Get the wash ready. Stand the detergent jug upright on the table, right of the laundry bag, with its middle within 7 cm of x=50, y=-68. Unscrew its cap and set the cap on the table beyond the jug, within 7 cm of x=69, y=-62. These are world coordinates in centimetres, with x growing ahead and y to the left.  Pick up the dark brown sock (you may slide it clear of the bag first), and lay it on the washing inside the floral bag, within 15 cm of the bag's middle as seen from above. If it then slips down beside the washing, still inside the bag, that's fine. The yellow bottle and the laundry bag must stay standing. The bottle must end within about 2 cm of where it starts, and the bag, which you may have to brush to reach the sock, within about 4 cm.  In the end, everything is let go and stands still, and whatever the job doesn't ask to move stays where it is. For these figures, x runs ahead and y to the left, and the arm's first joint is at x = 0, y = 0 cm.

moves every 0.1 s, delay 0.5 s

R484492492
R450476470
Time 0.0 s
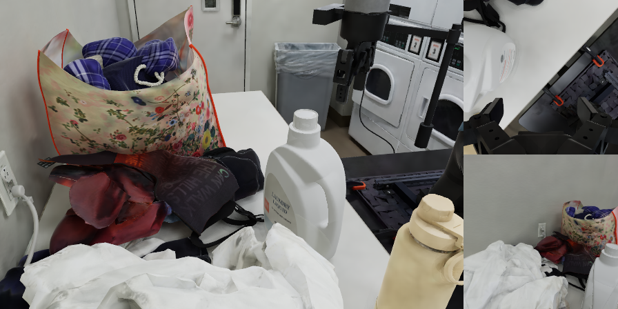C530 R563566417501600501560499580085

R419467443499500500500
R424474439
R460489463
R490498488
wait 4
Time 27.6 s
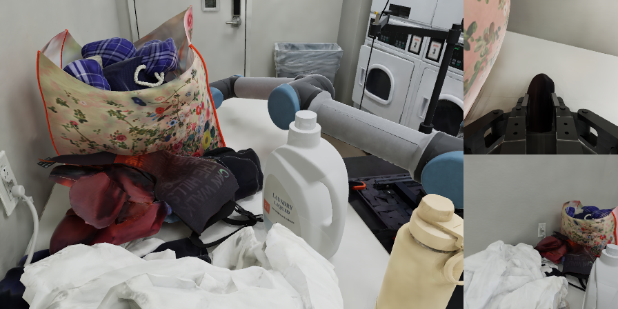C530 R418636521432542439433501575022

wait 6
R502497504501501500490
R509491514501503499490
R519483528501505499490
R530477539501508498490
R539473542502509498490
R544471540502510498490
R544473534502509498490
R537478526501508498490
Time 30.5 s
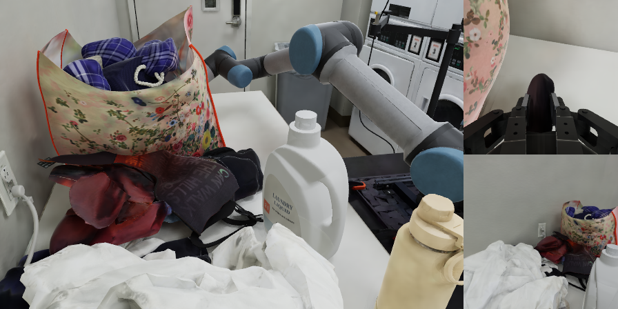C530 R442619542424547454448500586022

R516353507503511494490
R514395502502508496490
R520385495502510496490
R529374487502511496490
R526389488501510497490
R528403483501510498490
R528416481501509498490
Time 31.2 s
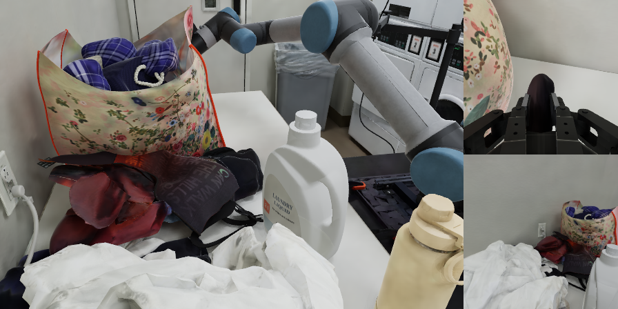C530 R445584545423552462456501590022

R529416480501509498490
R514463490500504499490
R504491497
hold
hold
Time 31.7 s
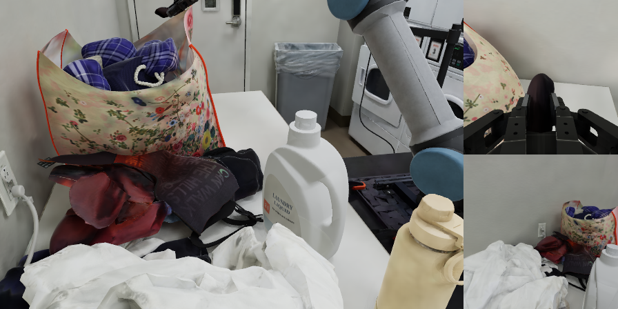C530 R456537540421556475470500595022

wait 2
R494505486500500498490
R481515448501500494490
R469527400501501490490
R467535362502503487490
R480524403501502492490
R490523405502503493490
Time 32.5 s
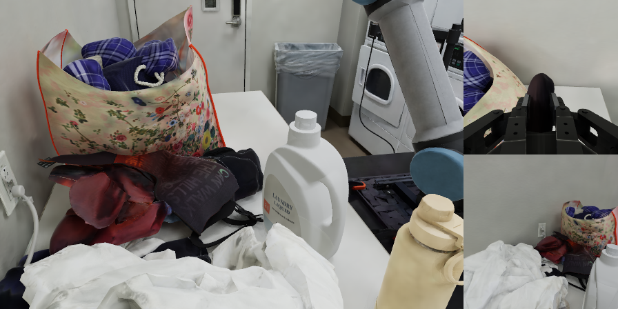C530 R461522536421557480475500597022

R497522412503503495490
R499523407503503495490
R501509456
R500502487
hold
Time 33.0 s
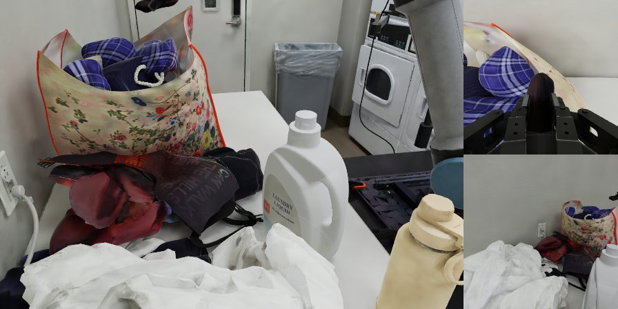C530 R451533494429568483479502598022

hold
hold
hold
hold
hold
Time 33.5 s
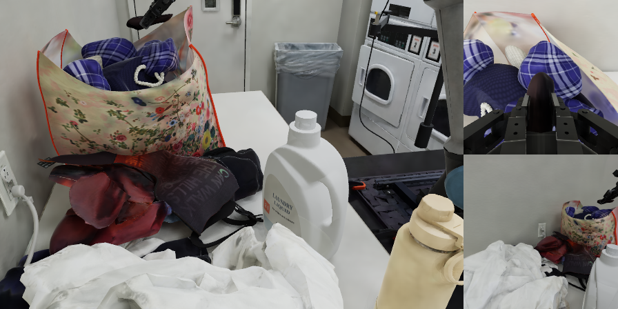C530 R451539470432572487481500598022

R500503500
R500506500
R500509500
R500509500
R500509500
R500509500
R499509500
R499509500
R499508500
R500508500
R500508500
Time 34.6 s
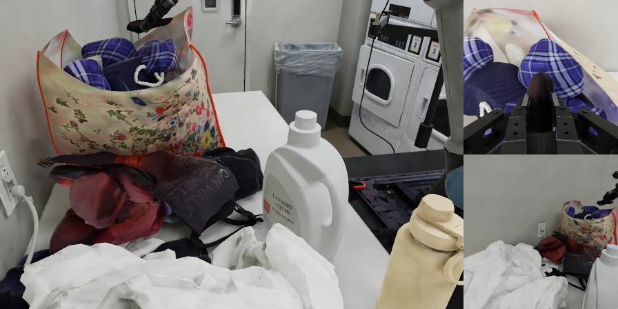C530 R451541470431571487481499598022

R500508500
R500507500
R500507500
R500508500
R500508500
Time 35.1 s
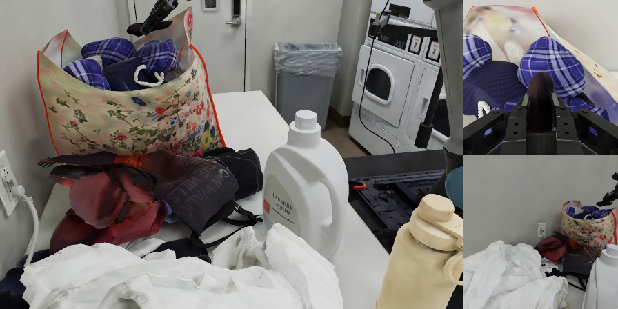C530 R451543470431571487481499598022

R500508500
R500507500
R500507500
R499507500
R499508500
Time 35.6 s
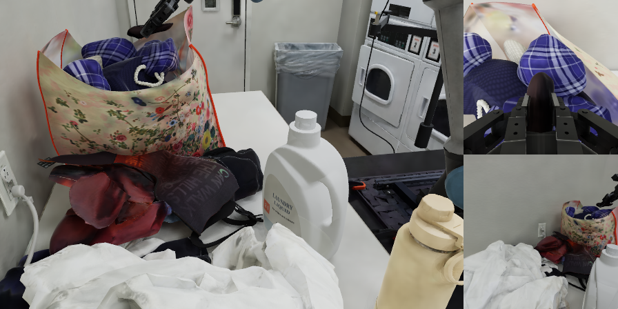C530 R451544470431571487481499598022

R500507500
R500505500
R500504500
R500503501
R500503501
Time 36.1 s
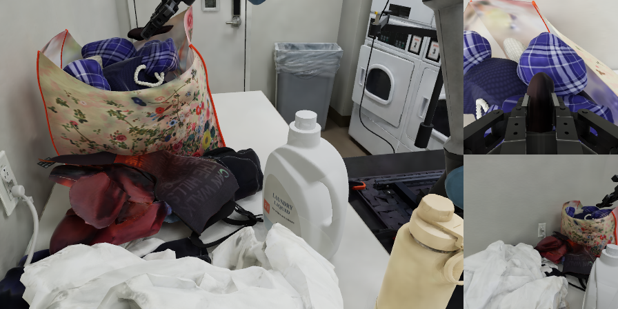C530 R451545470431571487481499598022

R500503501
R500502501
hold
R500501500499500499528
R500500500499500499528
R500500501500500500528
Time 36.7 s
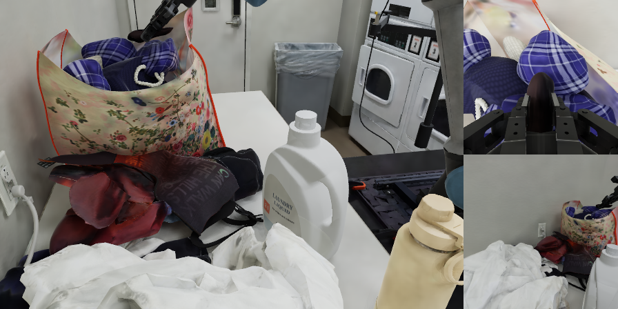C530 R451546470431572487481500598022

R500499501500500500521
R500499501500500500509
hold
hold
hold
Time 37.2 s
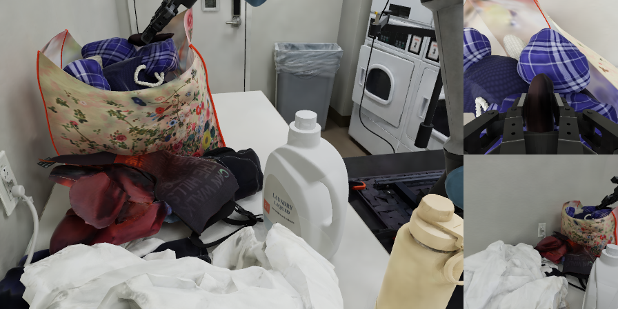C530 R451547470432572486481501598035

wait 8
R512478499
R537438496
R548421493
R533446494
R510481497
R500497500
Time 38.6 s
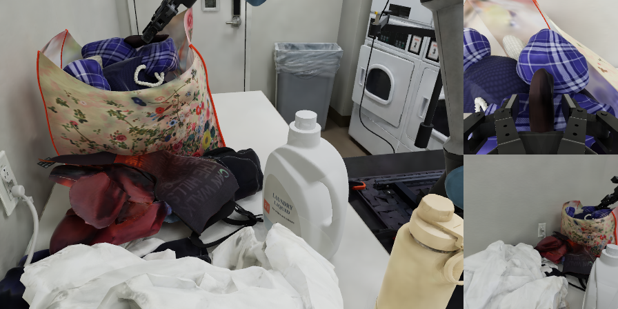C530 R451546470432572486481501598050

R500498500
hold
hold
R505504485501499498500
R520517447502495490500
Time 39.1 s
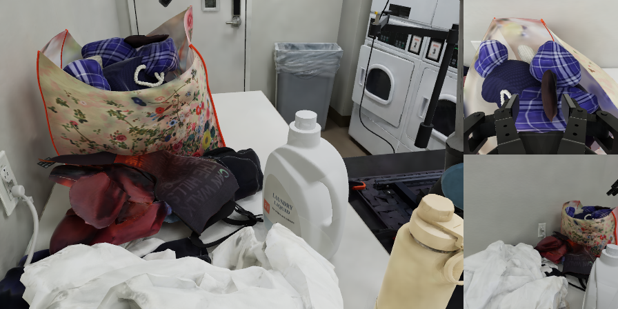C530 R463526469432572486481501598050

R546535398504489479500
R580550362508483470500
R563536403507488479500
R583537406510485477500
R606540408512482474500
R595535420511483477500
R592528443512484481500
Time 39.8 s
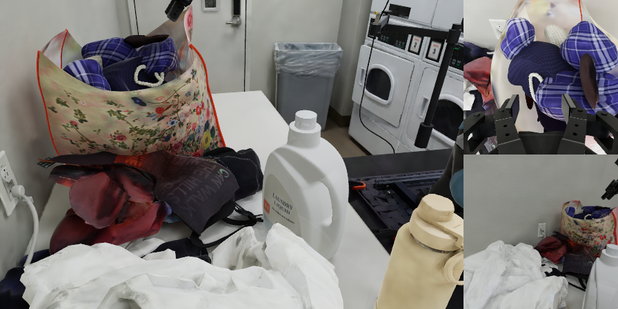C530 R477537439451586483470502596050

R585523459512484484500
R587523460511484484500
R540510485505492493500
R510503497501498498500
hold
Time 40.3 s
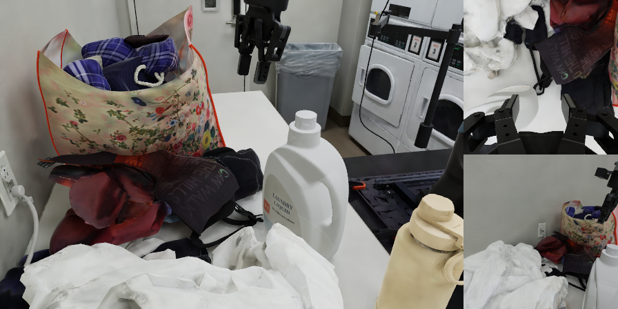C530 R515552404485598491450500587050

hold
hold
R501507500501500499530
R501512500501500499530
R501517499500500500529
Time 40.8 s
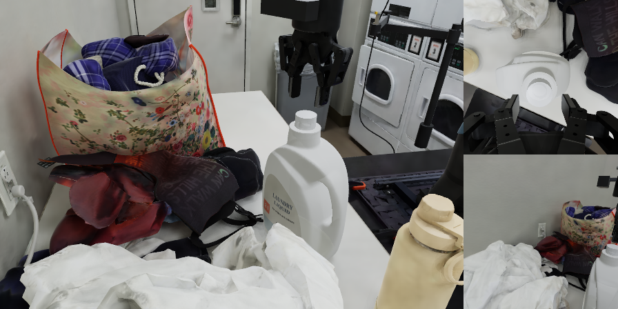C530 R537557395500600499438500579050

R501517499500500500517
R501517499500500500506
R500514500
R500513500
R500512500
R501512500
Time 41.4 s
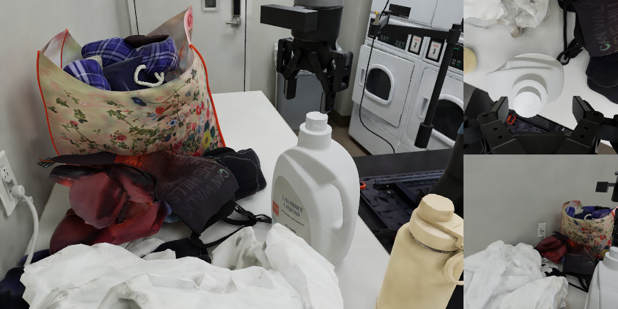C530 R537561395500600500438500579077

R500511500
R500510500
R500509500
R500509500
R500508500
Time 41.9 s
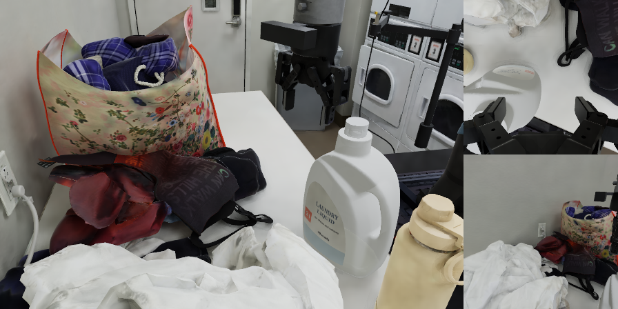C530 R537568395500600500438500579080

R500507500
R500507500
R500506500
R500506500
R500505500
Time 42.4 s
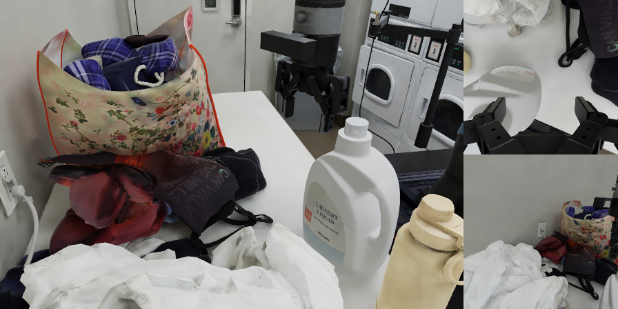C530 R537571395500600500438500579080

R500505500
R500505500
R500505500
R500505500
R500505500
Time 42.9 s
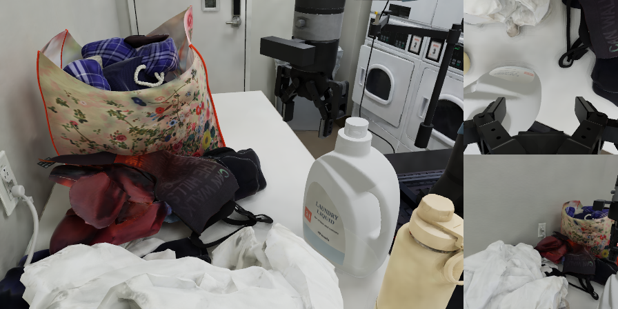C530 R537573395500600500438500579080

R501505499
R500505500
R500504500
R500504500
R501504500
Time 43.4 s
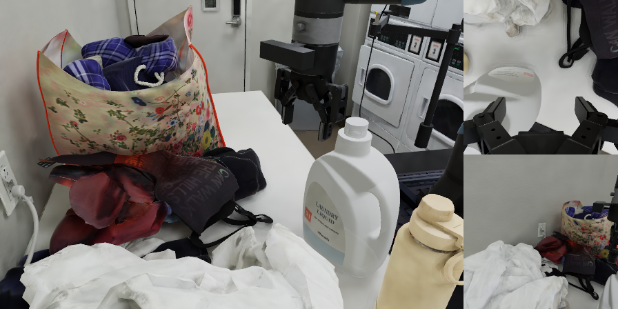C530 R537574395500600500438500579080

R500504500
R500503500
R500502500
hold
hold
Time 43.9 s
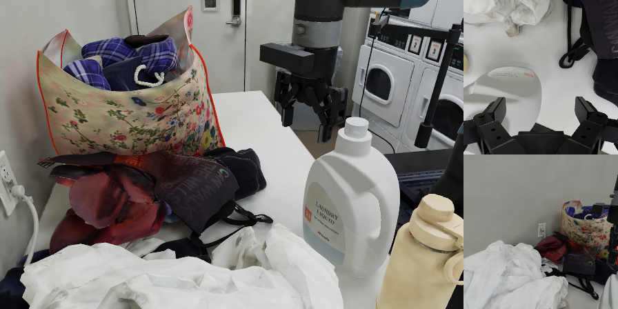C530 R537575395500600500438500578080

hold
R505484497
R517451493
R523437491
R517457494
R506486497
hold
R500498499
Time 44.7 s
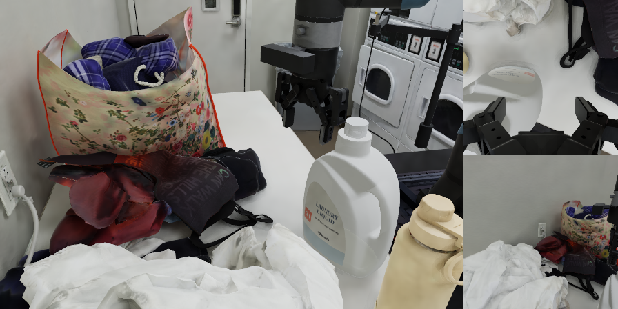C530 R538573394501600500438500579080

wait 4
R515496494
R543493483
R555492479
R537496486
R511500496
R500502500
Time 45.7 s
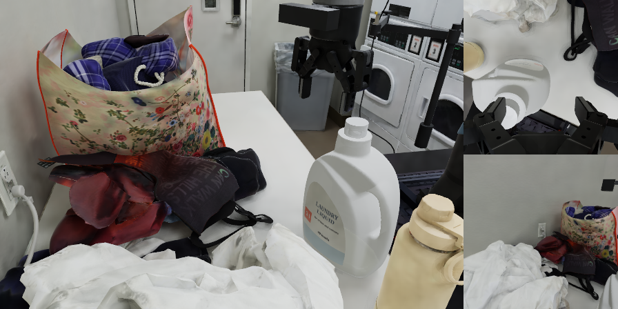C530 R544560392500600500438500579080

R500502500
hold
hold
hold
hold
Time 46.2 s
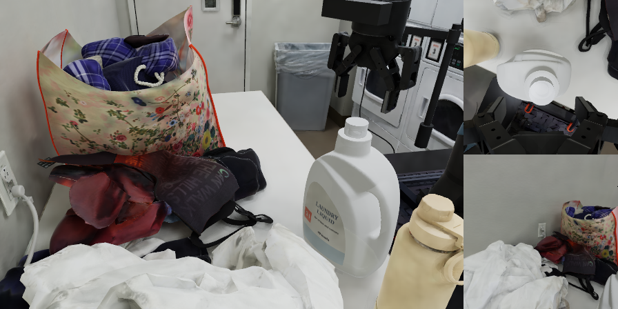C530 R558557387500600500438500579080

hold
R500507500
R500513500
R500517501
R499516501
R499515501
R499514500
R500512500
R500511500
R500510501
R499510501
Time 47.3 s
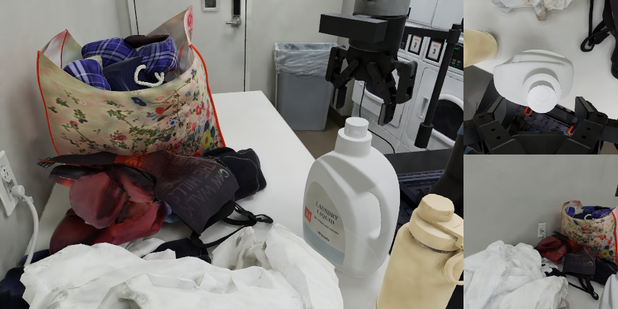C530 R558564387500600500438500579080

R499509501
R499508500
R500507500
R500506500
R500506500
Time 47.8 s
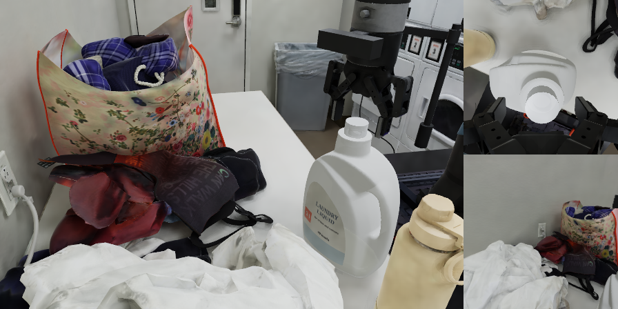C530 R558569387500600500438500579080

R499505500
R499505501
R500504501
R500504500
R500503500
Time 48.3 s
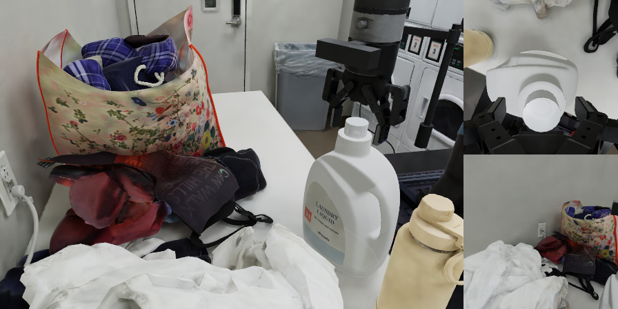C530 R558572387500600500438500579080

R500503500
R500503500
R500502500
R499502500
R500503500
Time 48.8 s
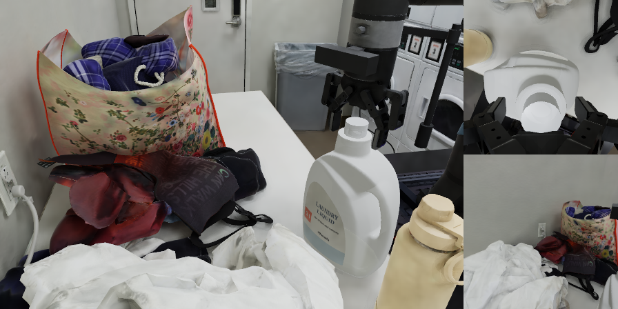C530 R558574387500600500438500579080

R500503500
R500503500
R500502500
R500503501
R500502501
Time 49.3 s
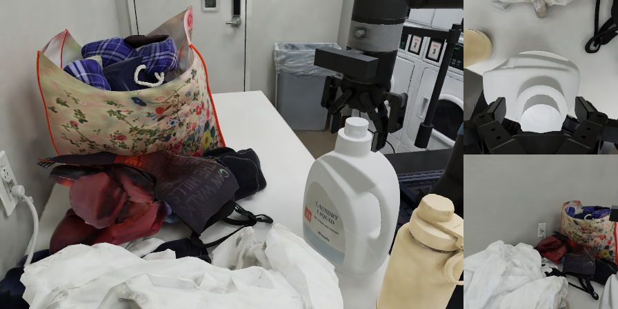C530 R557575387500600500438500579080

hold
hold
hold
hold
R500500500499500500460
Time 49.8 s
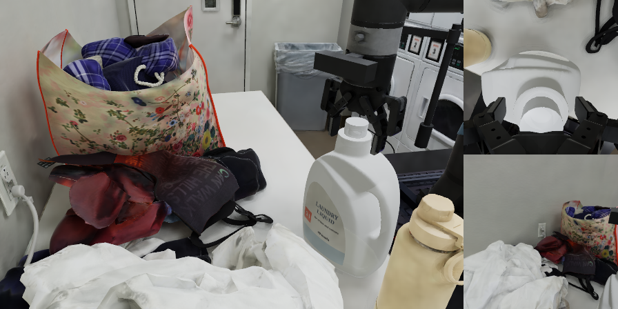C530 R558576387500600500438500579080

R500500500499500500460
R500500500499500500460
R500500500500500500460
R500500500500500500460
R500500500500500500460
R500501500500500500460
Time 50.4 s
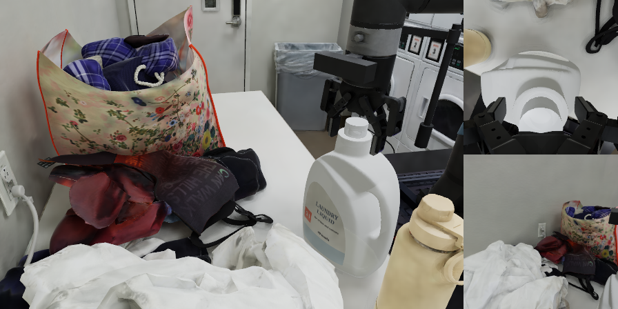C530 R557576387500600499438501579064

R500501500500500500460
hold
hold
hold
hold
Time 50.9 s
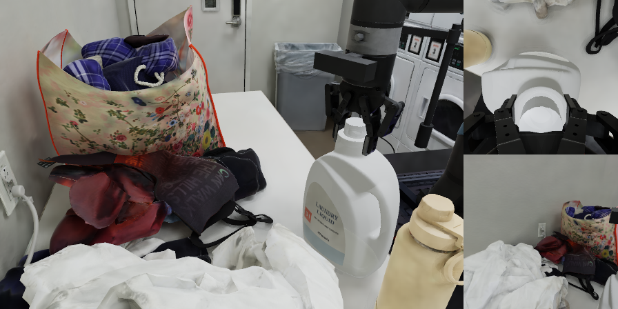C530 R557576387500600499438500579050

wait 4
R500495500
R500489500
R500484500
R500483500
R500481500
R499481500
R499480500
R499480500
R499485500
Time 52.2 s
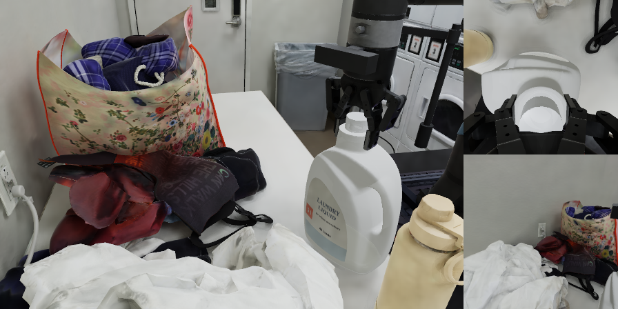C530 R558573387500600499438501579050

R499491500
R499496500
R499497500
R499497500
R499498500
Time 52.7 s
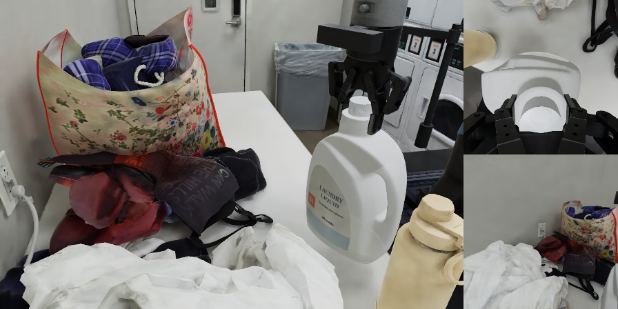C530 R558566387501600499438501579050

hold
hold
hold
hold
R498499505500501500490
R491498519500504500490
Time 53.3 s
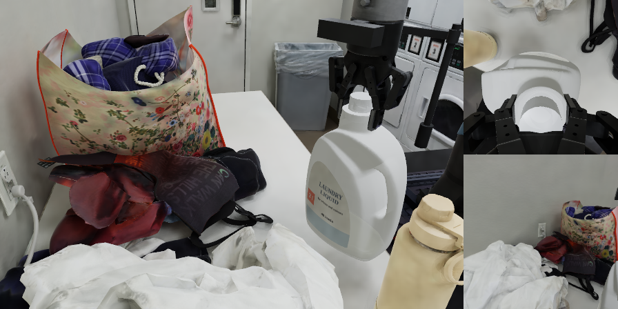C530 R557564387500600499438501579050

R483495539500508500490
R478494561500513500490
R477492579500516500490
R481492592500518500490
R488491601500519499490
R499491604500520499490
R508491602500520499490
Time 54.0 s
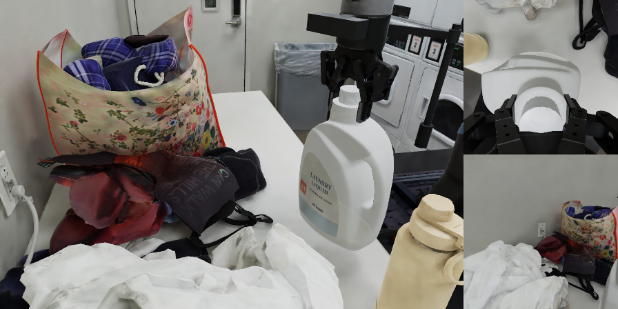C530 R554563396500600499443500582050

R515493593500518500490
R519494580500515500490
R519496561500512500490
R514497538500508500490
R507500516500503499490
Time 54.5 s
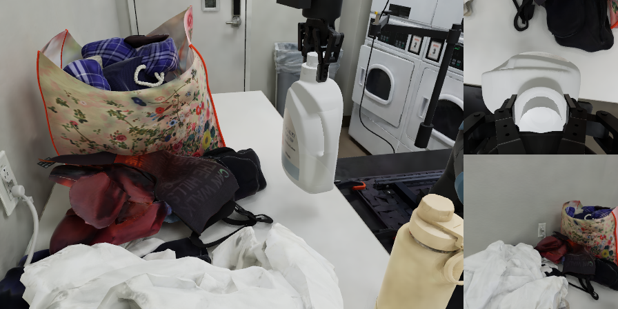C530 R548558443500600500473500596050

R502501504
hold
hold
hold
R498499503
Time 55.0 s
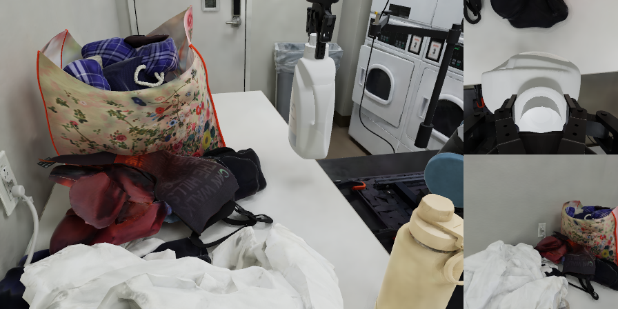C530 R555556467499600500489500599050

R493495511499501500490
R485490524500502500490
R476485537500503500490
R470482549500504500490
R465482560500505500490
R461484570500506500490
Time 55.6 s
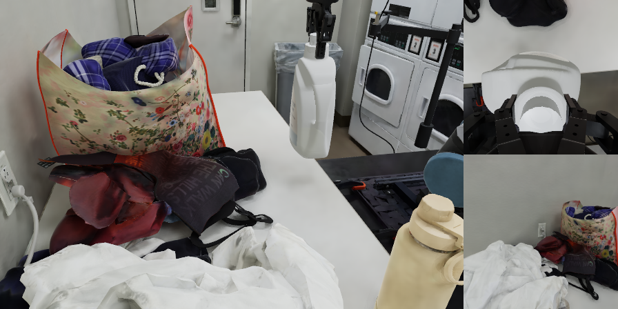C530 R554555469500600500489500599050

R459488579500506500490
R459493586500507500490
R460501590500507500490
R462508592500507500490
R466516592499507500490
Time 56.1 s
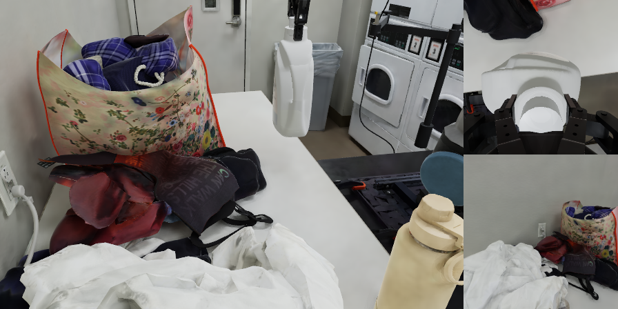C530 R542549488500600500494500600050

R471523590499507500490
R476529586500507500490
R482533580500506500490
R487536572500506500490
R491536562499505500490
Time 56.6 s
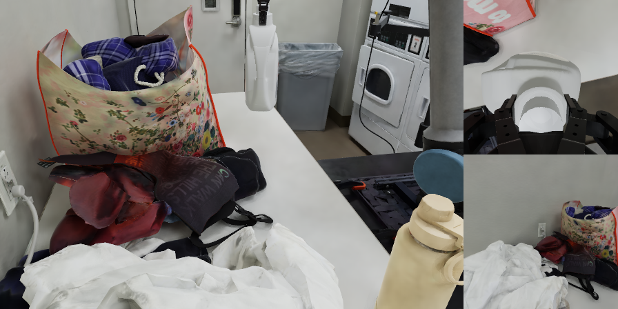C530 R522548532500600500505500600050

R494535552500505500490
R497530542500504500490
R500524530500503500490
R500515518
R501508508
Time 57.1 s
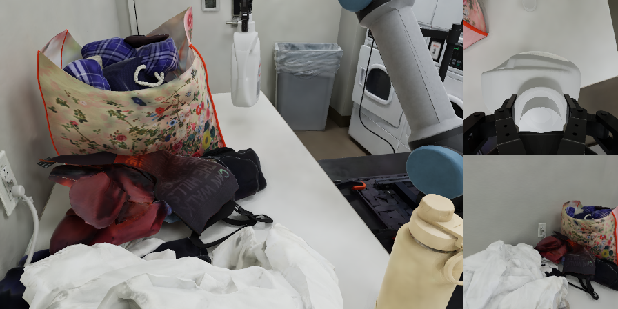C530 R514562567500600500515500599050

R500503503
hold
hold
hold
hold
